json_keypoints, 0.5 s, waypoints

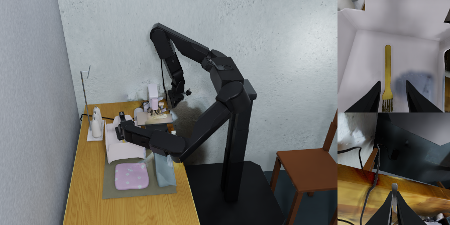R 242 -223 42, 17 9 -98, -37 93 2, 6. L 542 76 65, 13 -58 -80, -97 -24 2, 39. Camera 444 1510 1188, -8 -82 -56, -100 10 0
{"right": {"points": [221.8, -234.6, 159.3, 247.3, -235.5, 41.3, 237.7, -211.3, 41.9]}, "left": {"points": [526.7, 146.4, 161.6, 513.9, 69.4, 65.9, 570.8, 83.5, 64.9]}}

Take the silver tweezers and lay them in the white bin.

{"right": {"points": [214.8, -234.9, 213.8, 225.1, -228.1, 94.0, 212.9, -212.3, 95.5]}, "left": {"points": [447.3, 174.7, 224.7, 424.2, 88.9, 138.6, 484.5, 92.3, 140.2]}}
